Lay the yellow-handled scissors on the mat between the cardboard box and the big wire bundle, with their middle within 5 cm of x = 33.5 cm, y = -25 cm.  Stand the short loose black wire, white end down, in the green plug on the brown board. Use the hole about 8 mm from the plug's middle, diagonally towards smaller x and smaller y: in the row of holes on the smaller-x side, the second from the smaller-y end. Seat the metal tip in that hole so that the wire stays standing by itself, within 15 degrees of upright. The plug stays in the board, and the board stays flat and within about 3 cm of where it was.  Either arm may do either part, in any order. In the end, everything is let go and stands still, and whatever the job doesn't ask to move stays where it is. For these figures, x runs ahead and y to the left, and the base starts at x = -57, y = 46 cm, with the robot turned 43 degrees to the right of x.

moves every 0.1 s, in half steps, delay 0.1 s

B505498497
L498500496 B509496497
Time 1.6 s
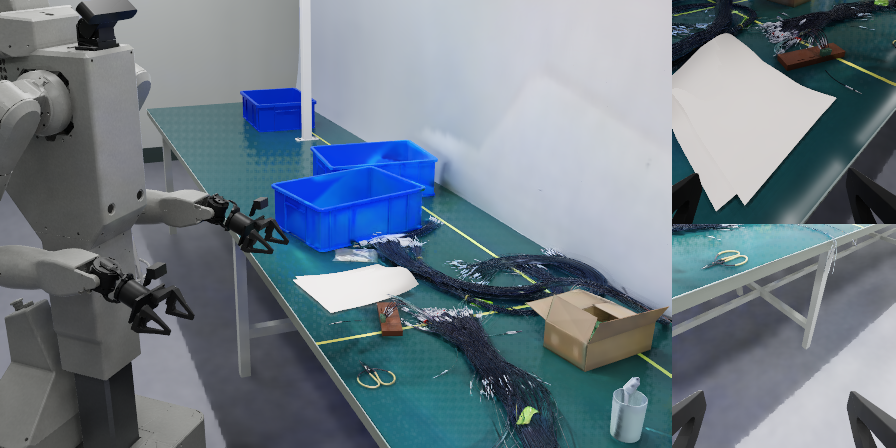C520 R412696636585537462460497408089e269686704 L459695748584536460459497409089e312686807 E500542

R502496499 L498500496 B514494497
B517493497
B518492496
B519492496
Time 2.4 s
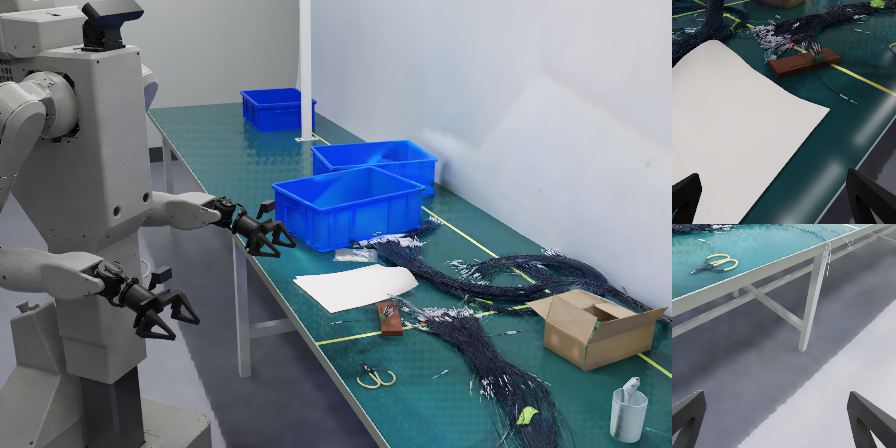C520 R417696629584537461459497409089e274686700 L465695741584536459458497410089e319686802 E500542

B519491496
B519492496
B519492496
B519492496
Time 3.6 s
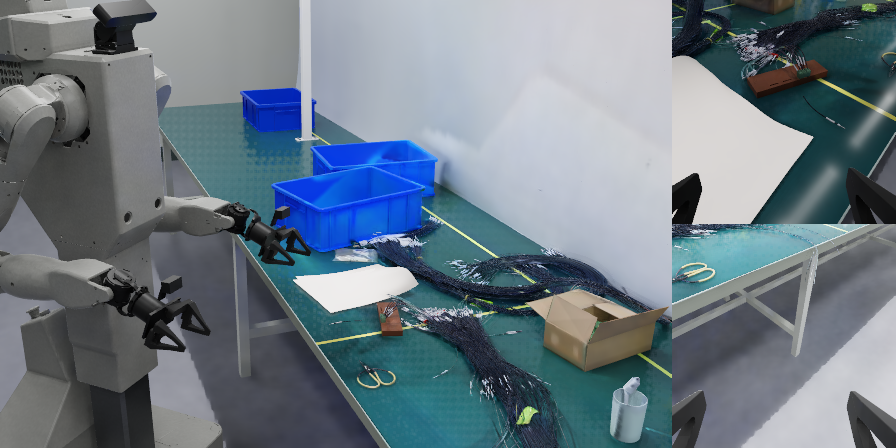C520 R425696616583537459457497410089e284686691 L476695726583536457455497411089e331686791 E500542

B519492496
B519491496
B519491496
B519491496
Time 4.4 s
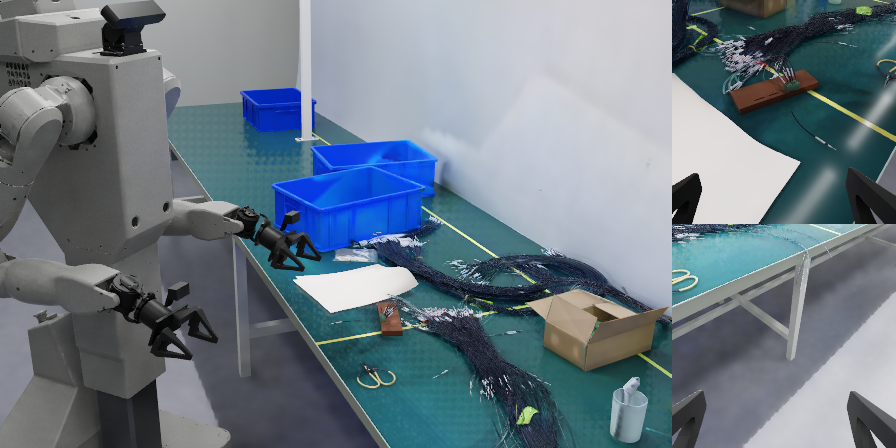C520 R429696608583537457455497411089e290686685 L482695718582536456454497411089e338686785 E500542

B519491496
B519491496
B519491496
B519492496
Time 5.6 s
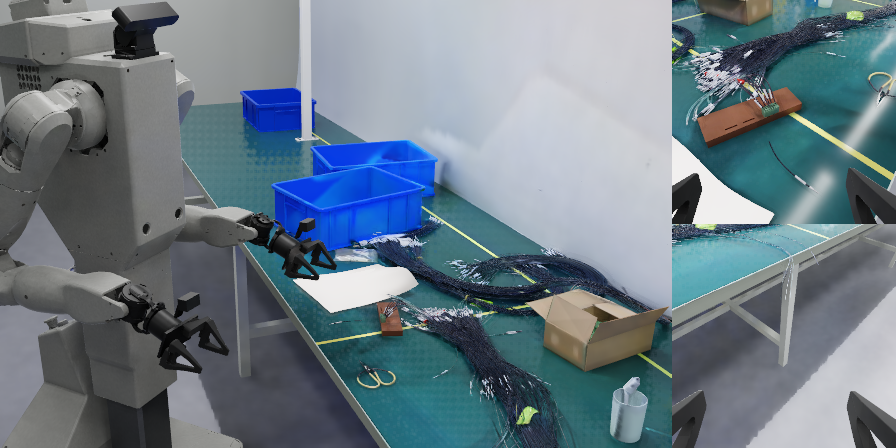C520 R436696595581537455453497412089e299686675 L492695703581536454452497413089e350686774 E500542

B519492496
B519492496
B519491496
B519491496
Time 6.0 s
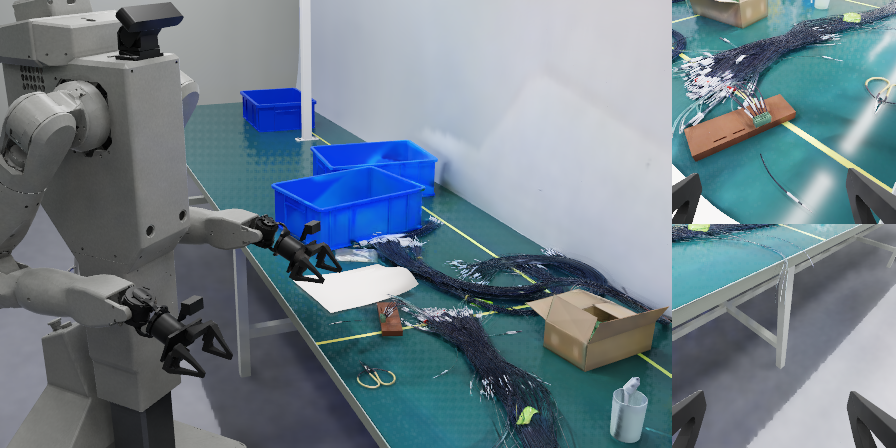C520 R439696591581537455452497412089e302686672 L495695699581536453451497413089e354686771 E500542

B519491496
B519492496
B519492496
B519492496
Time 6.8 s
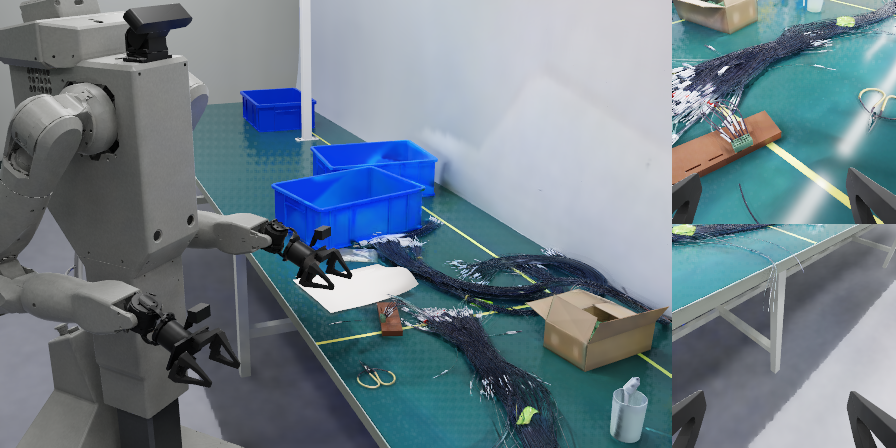C520 R443696582580537453451497413089e308686666 L502695689580536452450497414089e361686763 E500542

B519492496
B519492496
B519492496
B518492496
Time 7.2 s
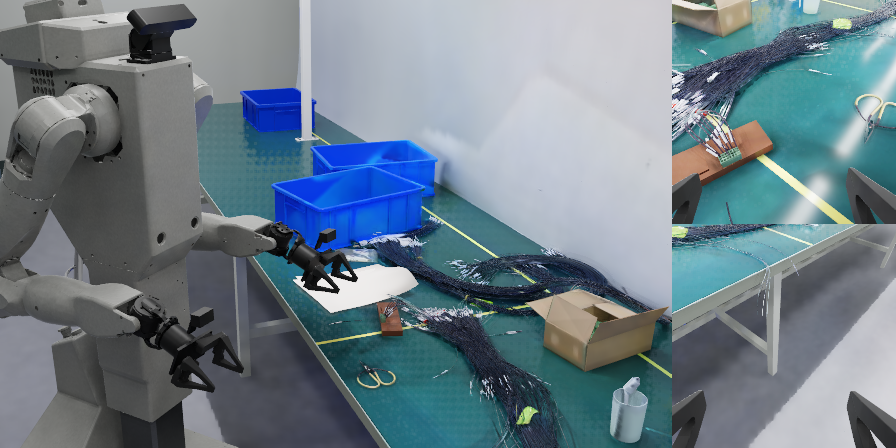C520 R446696578580537453450497413089e311686662 L505695684579536451449497414089e365686759 E500542

B519492496
B519492496
B519491496
B519491496
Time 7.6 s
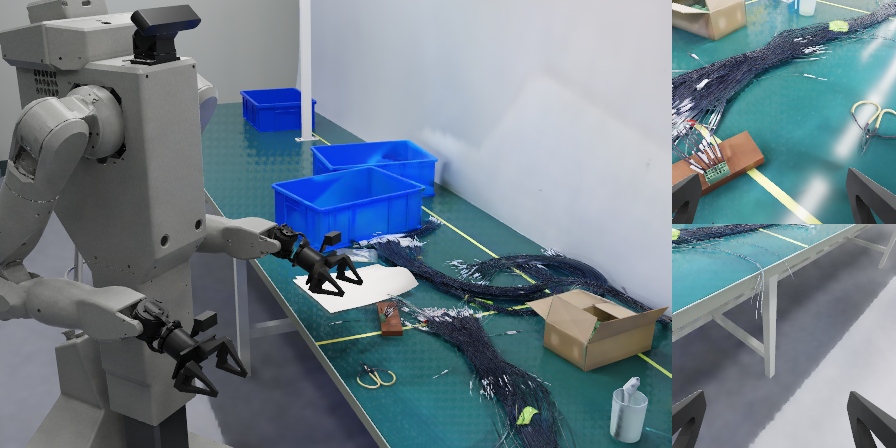C520 R448696573579537452449497414089e314686659 L508695678579536450448497415089e369686755 E500542

B519491496
B519492496
B519492496
B519492496
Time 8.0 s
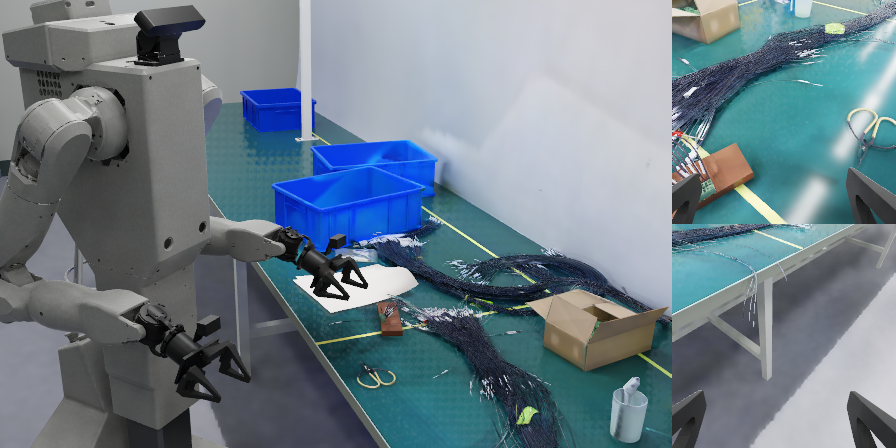C520 R450696568579537451449497414089e317686655 L511695673578536450447497415089e373686751 E500542

B519492496
B519492496
B519491496
B519491496
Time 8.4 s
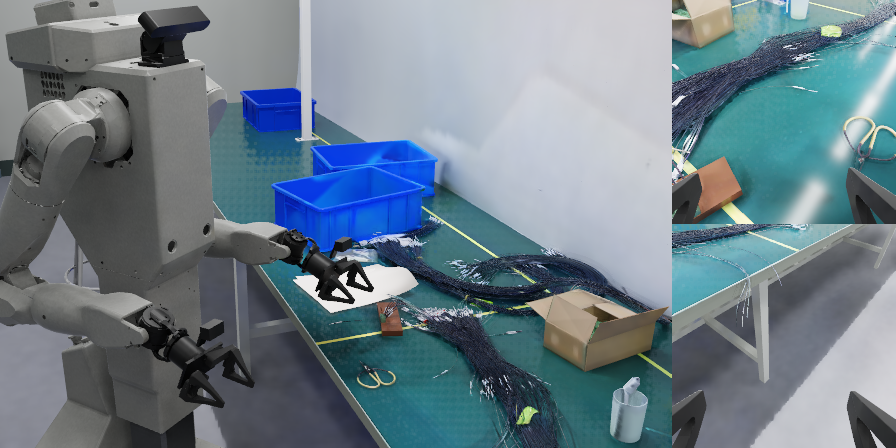C520 R452696564579537451448497415089e319686652 L514695669578536449447497415089e376686748 E500542

B519491496
B519492496
B519492496
B519492496
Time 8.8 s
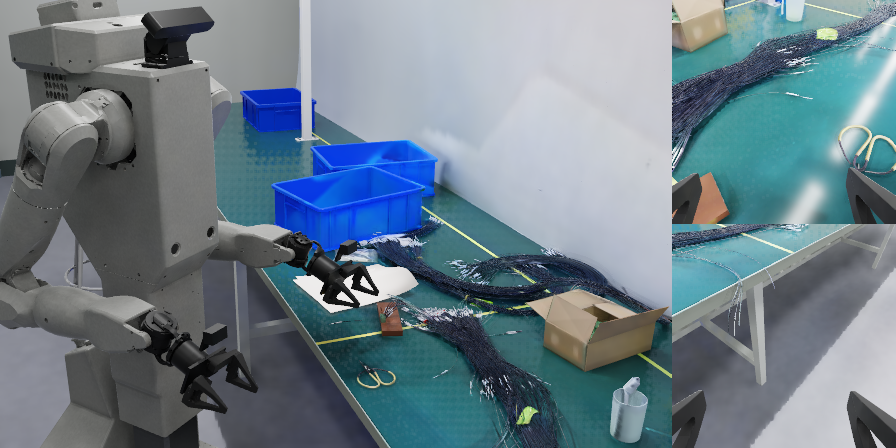C520 R454696560578537450447497415089e322686649 L517695664578536449446497416089e380686744 E500542

B519492496
B519492496
B519492496
B519492496
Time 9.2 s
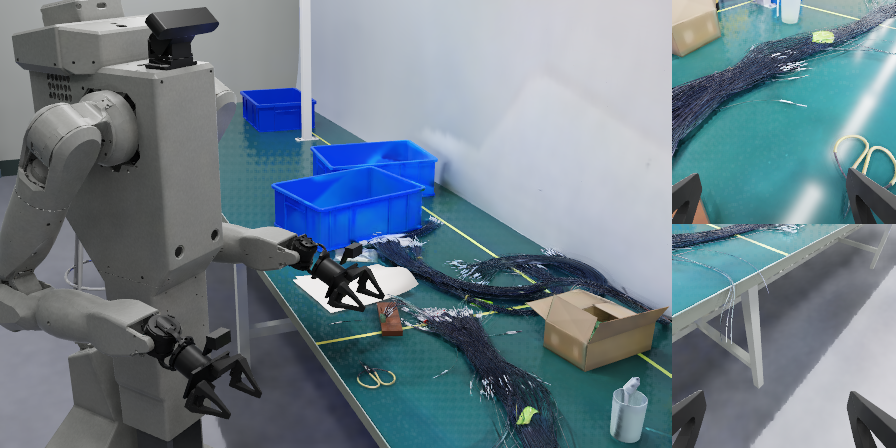C520 R456696555578537449447497415089e325686646 L520695659577536448445497416089e383686740 E500542

B519491496
B514493497
B510495498
B506497499
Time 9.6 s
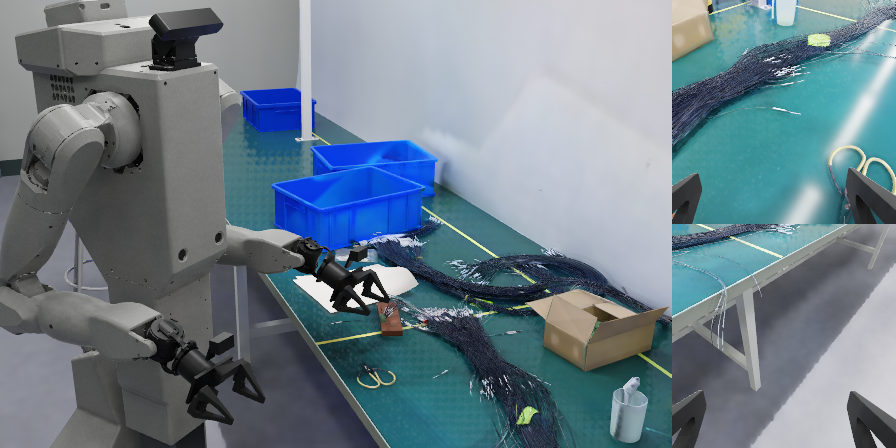C520 R458696551578537449446497416089e327686642 L522695654577536447445497417089e386686737 E500542

hold
hold
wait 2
L501502497504502502500
L499502494505504504500
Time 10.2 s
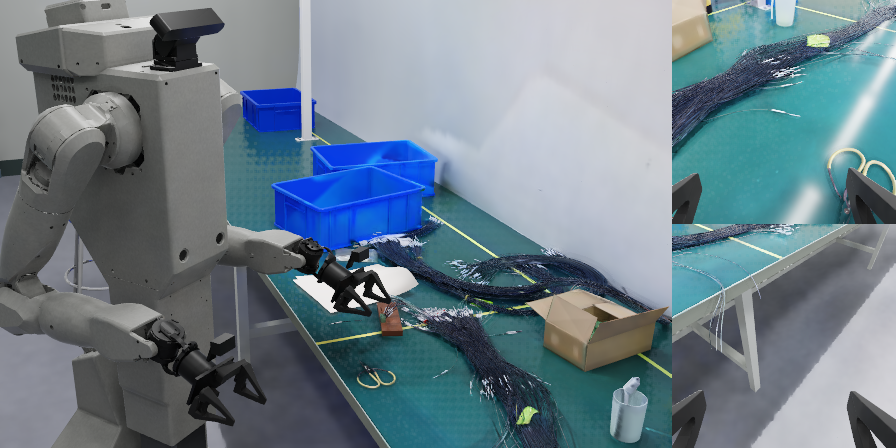C520 R458696551578537449446497416089e328686642 L523695654577537447445497417089e387686736 E500542

L496502490513508509495
L495498484516514511495
L498492478520518513491
L500494481526518515494
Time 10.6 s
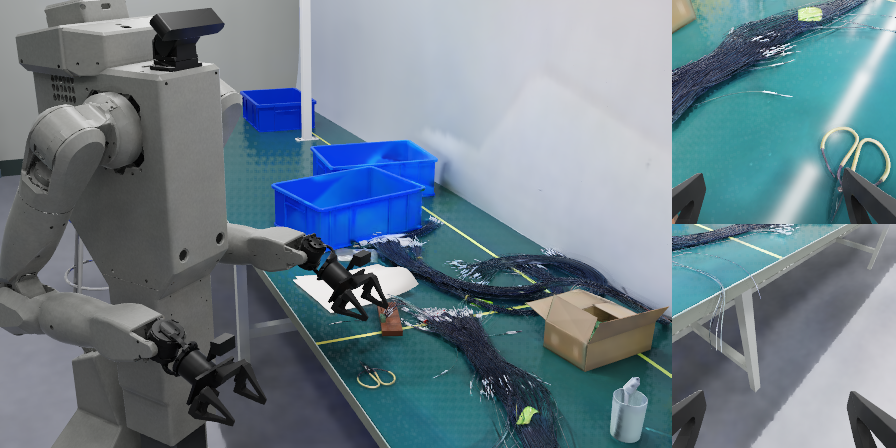C520 R458696551578537449446497416089e328686642 L521698652568551447438500421082e394687739 E500542

L500492481522516512494
L502490485517514508500
L500494488514510508495
L499498487513510509500
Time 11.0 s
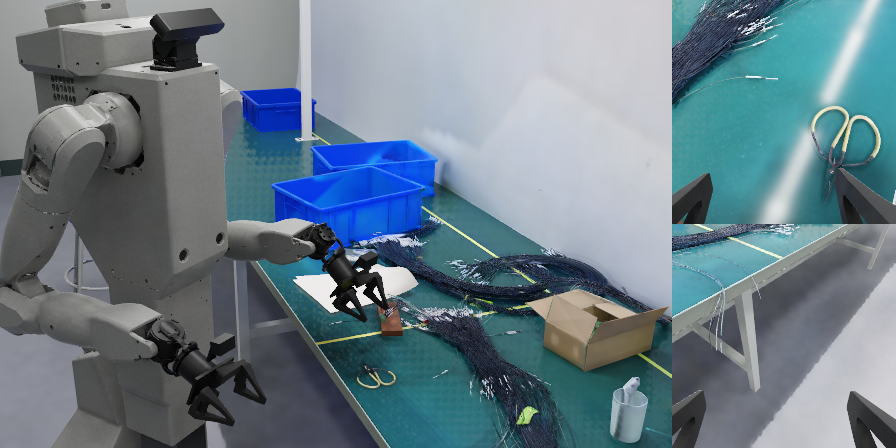C520 R458696551577537449446497416089e328686642 L520698650559562448432504427075e404689742 E500542

L500496488511510507500e621454603
R499496498 L500494493511510507500e672436642
R499494498 L500498500516510507500e698428654
L503500501520510509500e716418645
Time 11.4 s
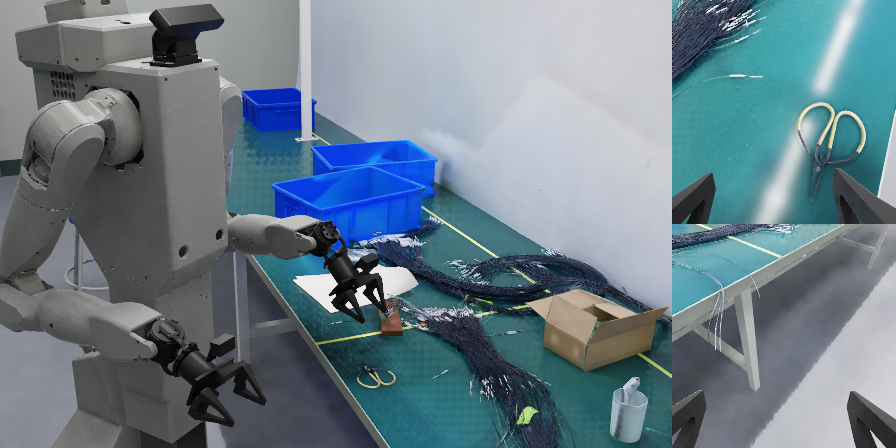C520 R458696550577537449446497416089e328684642 L519697646554566448428504431072e416686750 E500542

L499504498524512511494e724410631
L499506503526514512494e727400617
L501508506530516514493e739388603
L503508508534516516500e744376588
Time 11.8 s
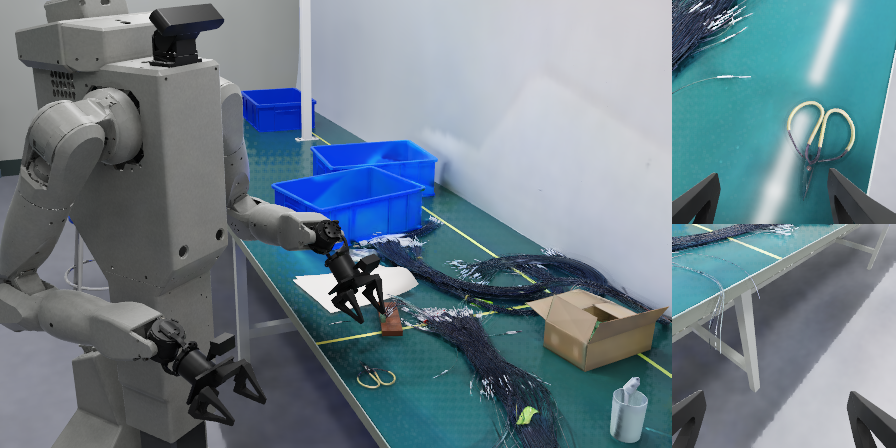C520 R458696550577537449446497416089e328684642 L517696643548570448424504435065e437679762 E500542

L504508510535516518495e742370570
L507508512537516517500e734364554
L511506514537516514500e719366540
L516504518536514513500e700368525
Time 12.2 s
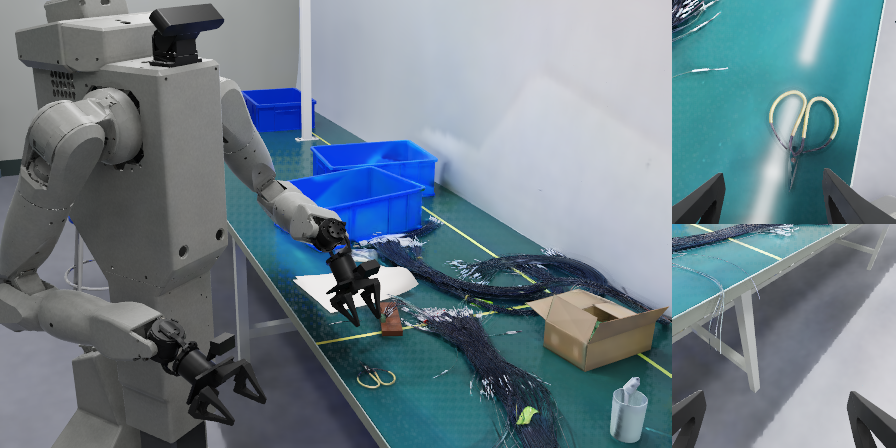C520 R458696550578537449446497416089e328684642 L515697640540577450419503441060e456671768 E500542

L519502519535514514495e681372514
L520500516532512513495e667376503
L520498516531512511500e652382497
L520496513528510511500e638388491
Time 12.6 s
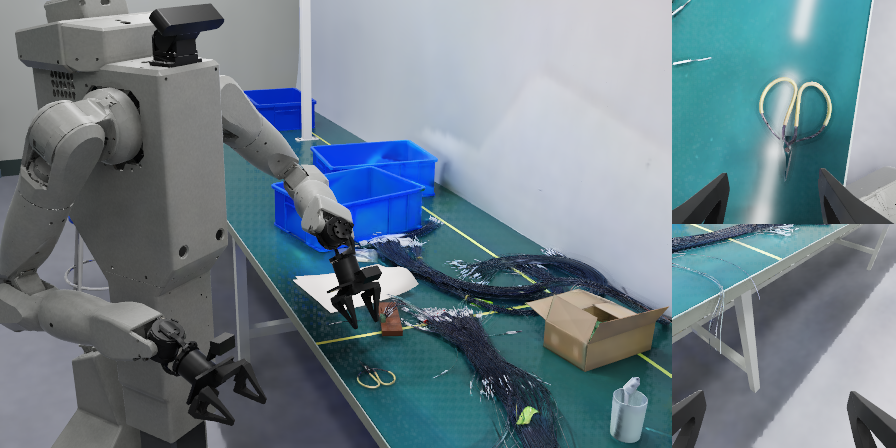C520 R458696550578537449446497416089e328684642 L514699639531584456415504448055e476660769 E500542

L522494512528510511500e628392486
L521494511525510510500e620394481
L521492508525510510495e613398476
L520492506524510508495e608398472
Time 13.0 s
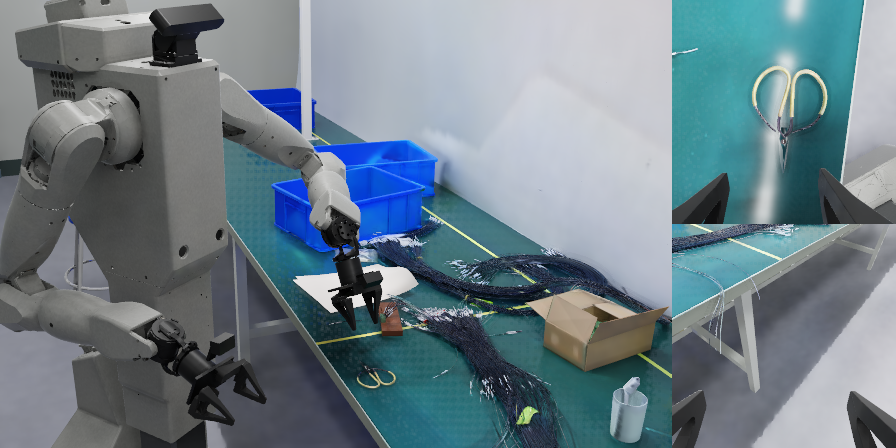C520 R458696550578537449446497416089e328684642 L513699639525589462412504452053e488651767 E500542

L519490504522510509495e601400469
L520490502522510509500e597402467
L520490502522510509500e593402463
L521490499521510508500e589404461
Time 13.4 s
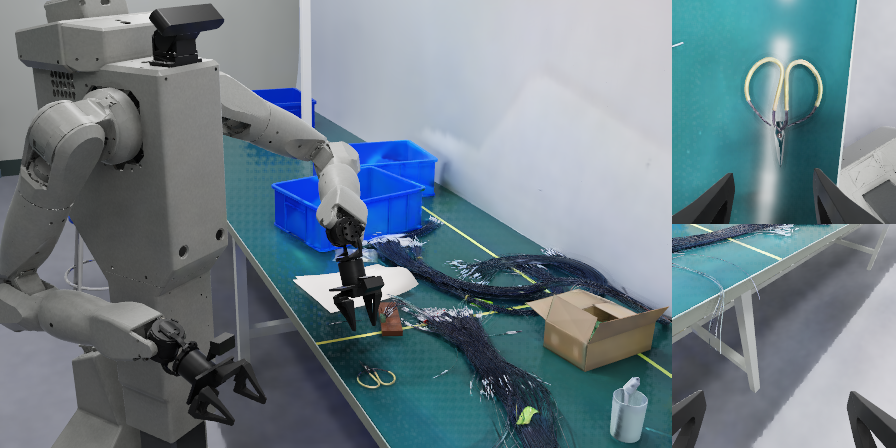C520 R458696550578537449446497416089e328684642 L513700638519592467410503456048e497643764 E500542

L521488499520510509500e587402457
L519488497520510509500e583402455
L518492496520510509494e582402451
L516496492521510511494e581402444
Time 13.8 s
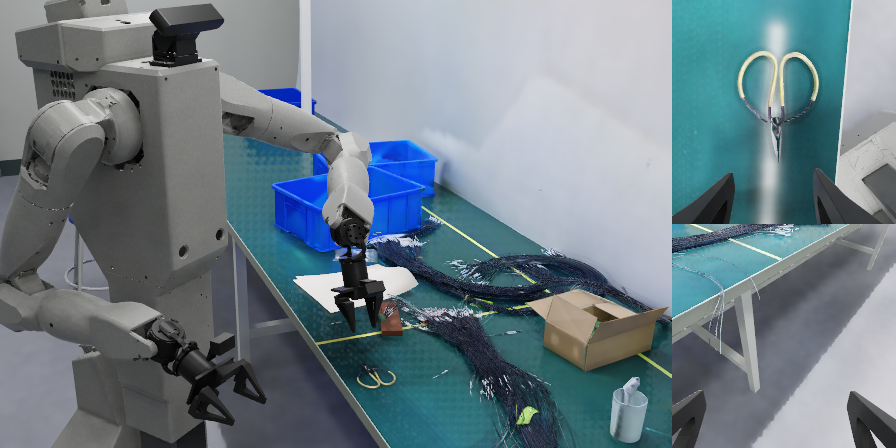C520 R458696550578537449446497416089e328684642 L512700638515595472408503460047e504637761 E500542

L516500488521510511493e580402436
L514504484521512511500e577404428
L513516480520510509494e569420426
L510524475516510507500e559436428
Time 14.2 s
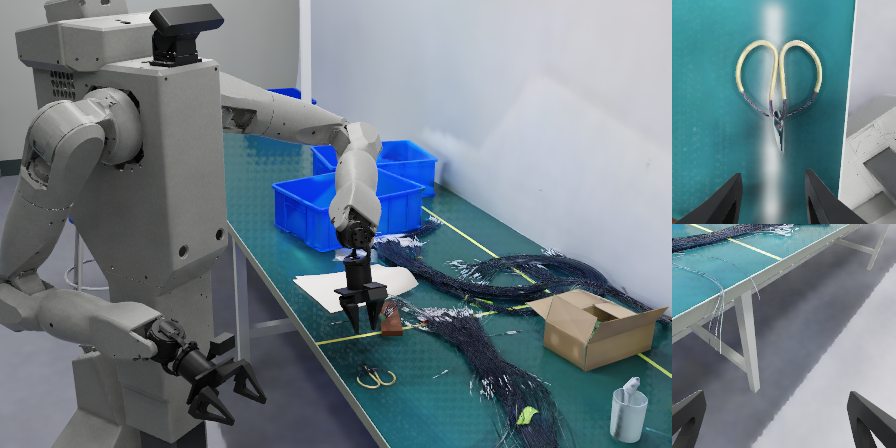C520 R458696550578537449446497416089e328684642 L513703638510597479407502464037e511628755 E500542

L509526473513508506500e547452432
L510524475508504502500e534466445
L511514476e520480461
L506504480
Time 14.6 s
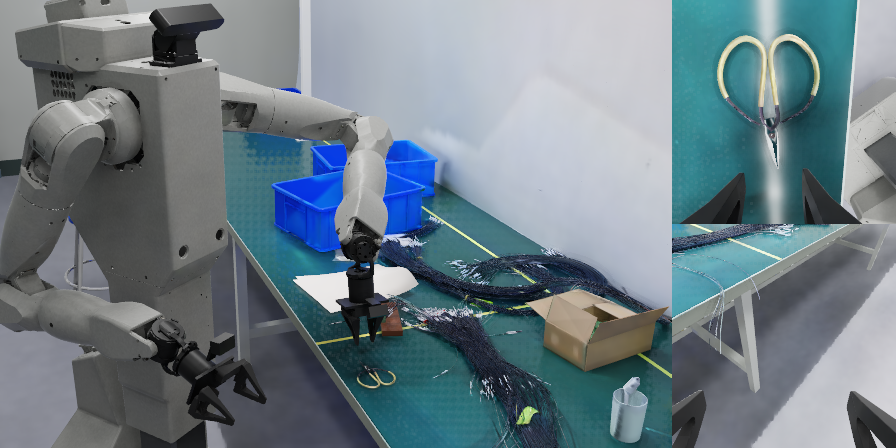C520 R458696550578537449446497416089e328684642 L513708636507599485406501467035e517623748 E500542

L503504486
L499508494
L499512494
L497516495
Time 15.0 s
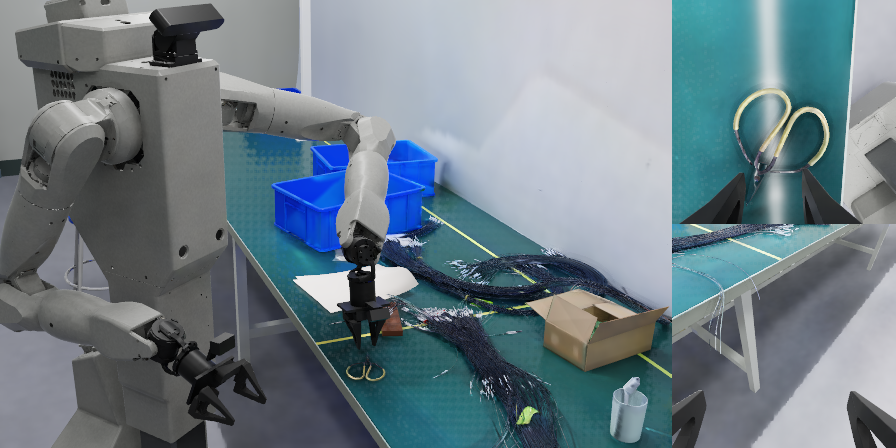C520 R458696550578537449446497416089e328684642 L514709633507598484406502467035e518623745 E500542

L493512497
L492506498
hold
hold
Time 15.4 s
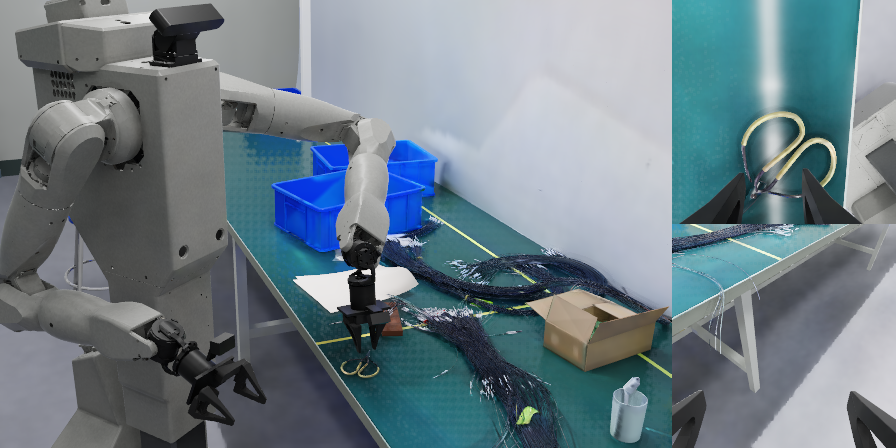C520 R458696550578537449446497416089e328684642 L514710632507598484406502466035e518624744 E500542

hold
L498500501499504503500
L498500501500508500500
L501500506502510499500
L500500504500510500500
L500498504500510500500
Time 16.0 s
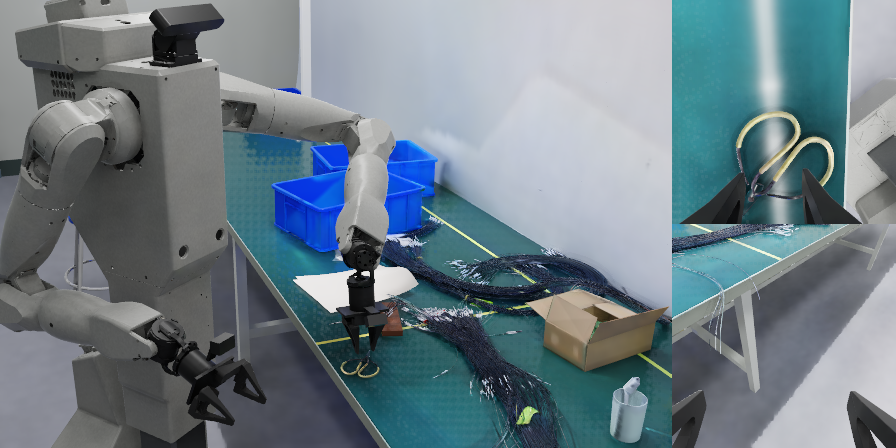C520 R458696550578537449446497416089e328684642 L512712632505598483404500472035e518624744 E500542

L503498505500510500500
L500498504501512502500
L504494502500512500500
L508492502501512497500
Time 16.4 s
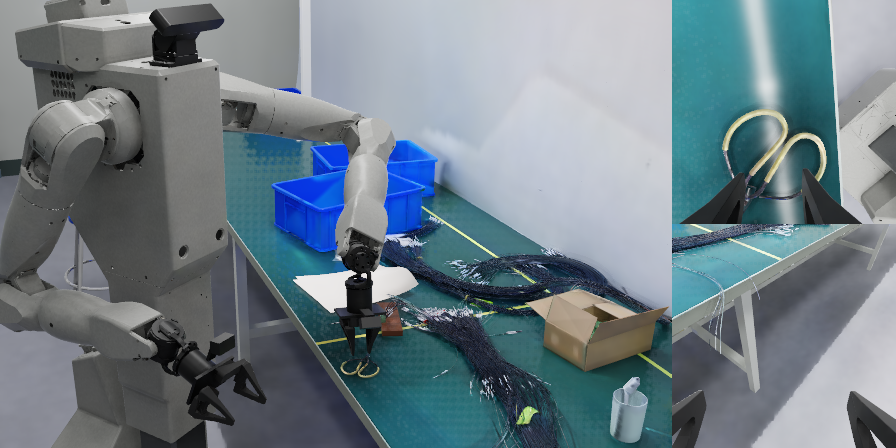C520 R458696550578537449446497416089e328684642 L511713633503599483402499480035e518623744 E500542

L508492502501512497500
L507492503499514498500
L507490500499514498500
L507494503500518500500
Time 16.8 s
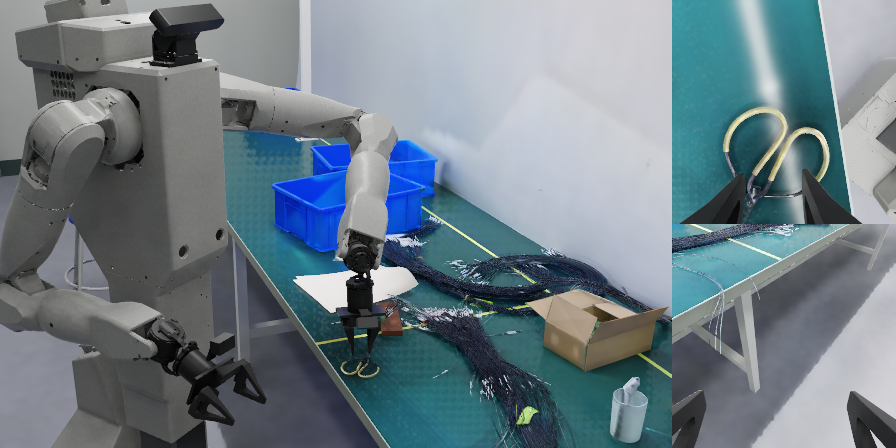C520 R458696550578537449446497416089e328684642 L511713634502598483401500488035e519620744 E500542

L503496505500522500500
L510494505501524497500
L508492505499526498500
L508492505499528498500e500492507
